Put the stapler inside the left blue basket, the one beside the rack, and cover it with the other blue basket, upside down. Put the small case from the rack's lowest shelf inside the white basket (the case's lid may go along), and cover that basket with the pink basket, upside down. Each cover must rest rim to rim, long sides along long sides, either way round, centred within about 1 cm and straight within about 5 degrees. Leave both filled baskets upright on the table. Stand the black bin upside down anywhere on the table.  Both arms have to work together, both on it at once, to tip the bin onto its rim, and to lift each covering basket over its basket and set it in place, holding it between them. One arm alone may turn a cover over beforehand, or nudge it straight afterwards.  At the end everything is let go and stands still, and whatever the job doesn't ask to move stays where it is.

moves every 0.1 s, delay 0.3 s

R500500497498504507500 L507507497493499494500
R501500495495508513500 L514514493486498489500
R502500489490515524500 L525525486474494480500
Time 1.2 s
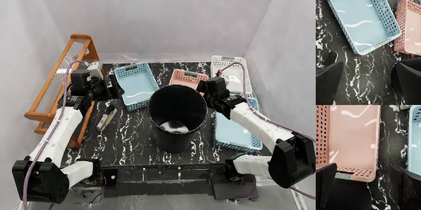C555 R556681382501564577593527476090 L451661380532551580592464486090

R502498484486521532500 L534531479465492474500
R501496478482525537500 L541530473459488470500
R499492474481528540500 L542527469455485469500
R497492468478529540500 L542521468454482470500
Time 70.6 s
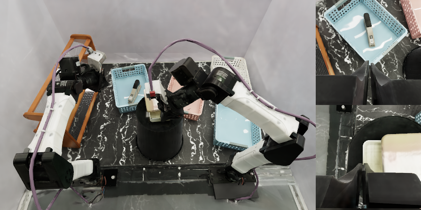C555 R503641332426567494492499600002 L445650384541551576588499453000

R543500549496515497498
R542503549495513498498
R541507548496512499498
R540507548497511500498
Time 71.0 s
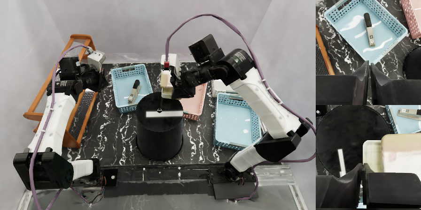C555 R515633352427567514517498599002 L445650384541551576588499453000

R539511547498509500498
R538512547498508501498
R538515547499507501498
R538517548500506501498
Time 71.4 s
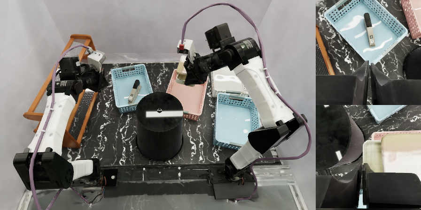C555 R529635371432568526536500593002 L445650384541551576588499453000

R538519548501505502498
R538520550503505502498
R538522549503504503498
R538524548504504503498
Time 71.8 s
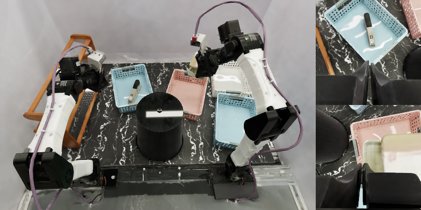C555 R542642386437571533548502587002 L445650384541551576588499453000

R539527546503503503498
R540529546503503502498
R541533543503502502498
R541534543503502502498
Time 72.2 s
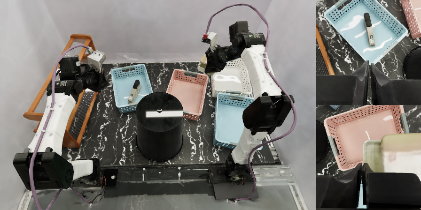C555 R556651402441570539557502582002 L445650384541551576588499453000

R542532541504502502498
R542532540505501502498
R542533538505501502498
R543534537505501502498
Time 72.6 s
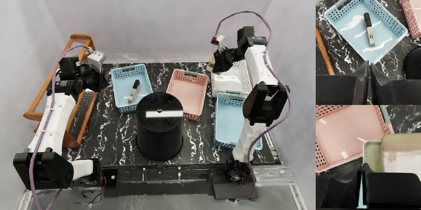C555 R570664415444571543563503577002 L445650384541551576588499453000

R542535534505501502498
R542536532505501502498
R532532525504500503498
R523527519504499503498
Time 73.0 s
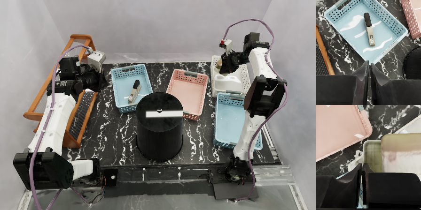C555 R585677426447571546568503573002 L445650384541551576588499453000

R510513512504497503498
R502501507505496502498
R497494505504496502498
R496493503504496503498
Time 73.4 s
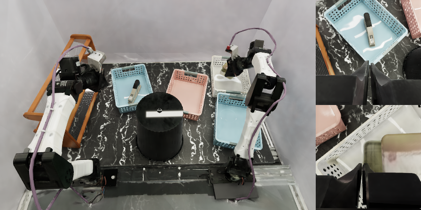C555 R596690433449571549572503570002 L445650384541551576588499453000

R496493501503496503498
R496493501502496503498
R496494501502497502498
R497497500
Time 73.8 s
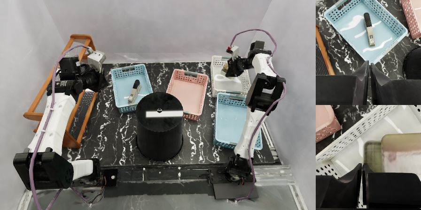C555 R597691434449570550571501570002 L445650384541551576588499453000

R497503496498499502498
R499505495497500502498
R499505496497500501498
R500505497
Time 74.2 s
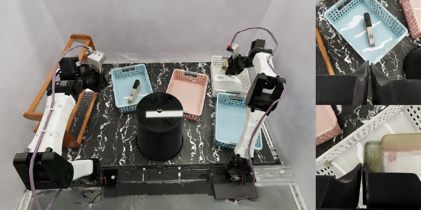C555 R596688435447567551569499572002 L445650384541551576588499453000

R500504498
hold
hold
hold
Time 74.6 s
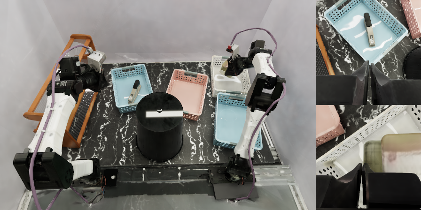C555 R596689434446568549568502573002 L445650384541551576588499453000

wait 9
R501513501
R502527501
R502543502
R502555501
R503551503
R503547505
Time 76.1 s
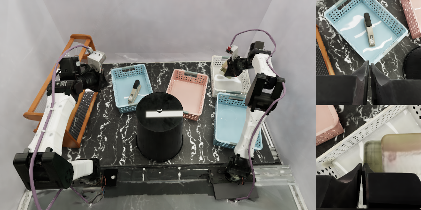C555 R596692434445568549568502573002 L445650384541551576588499453000

R503539505
R502532504
R502523503
R501517501
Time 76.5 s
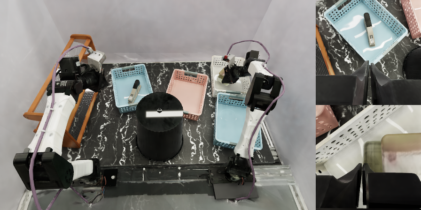C555 R596705434445568548568503573002 L445650384541551576588499453000

R501514499500501499514
R500513497499501500514
R500513496498501500513
R500511495
